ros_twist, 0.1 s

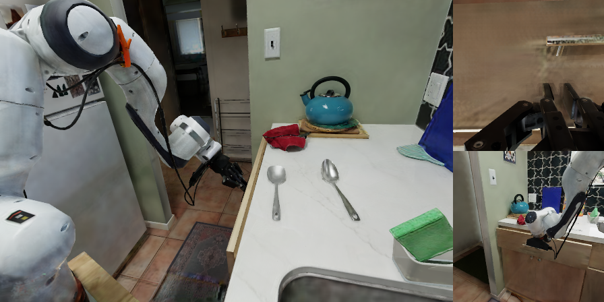R 590 -79 -81, 23 -65 -72, 95 31 2, 19. Camera 6 -451 398, 72 55 -43, 57 -82 -8

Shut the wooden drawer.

twist: {linear: {x: 0.024, y: -0.067, z: -0.001}, angular: {x: -0.03, y: -0.05, z: 0.00}}
gripper: {position: 0.019}
